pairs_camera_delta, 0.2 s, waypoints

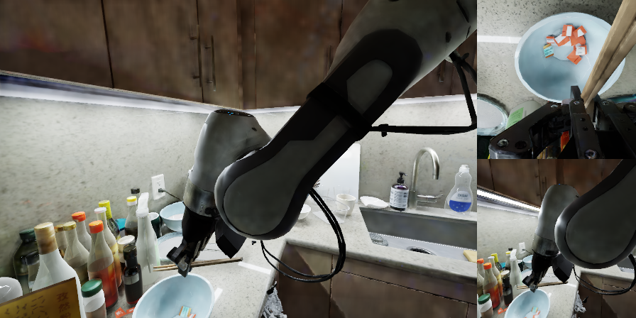R -113 235 416, -30 90 31, -41 17 -90, 12. Camera 488, -3 -99 -17

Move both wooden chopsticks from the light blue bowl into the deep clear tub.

position x=+7 y=+0 z=-4 rotation rx=-0.7 ry=-0.4 rz=-0.5 grip=-12
